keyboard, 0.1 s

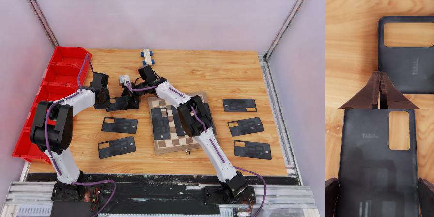R -178 974 586, -90 40 -17, -19 0 98, 76. L -265 968 557, -9 87 49, 99 0 17, 1. Camera 992, 1 87 49, 100 -1 0

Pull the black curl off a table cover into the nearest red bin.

R> x7 L> a2 r12 w3 i2 x1
